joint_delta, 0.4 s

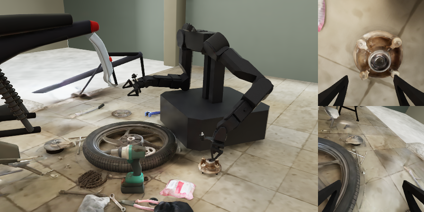R joints 3 12 4 -105 5 3 31, 446 -241 307, 94 0 -35, 11 -95 30, 99. L joints -34 -46 9 82 24 -36 -36, 145 477 110, 18 -9 -98, -51 -86 -2, 74. Camera 917 1678 908, -33 -88 -34, -94 35 0

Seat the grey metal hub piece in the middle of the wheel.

L534533472474484512501501
